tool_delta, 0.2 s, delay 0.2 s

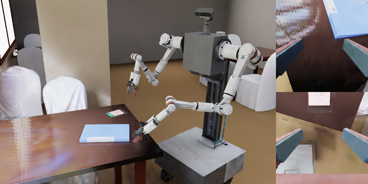R -59 743 1963, -21 96 -15, -60 0 80, 78. L -19 799 1365, -66 72 20, 18 -11 98, 78. Base. Camera 864, 0 34 94, 100 0 0

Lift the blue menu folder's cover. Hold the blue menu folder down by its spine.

R500500500500500500500 L531494534502516509500
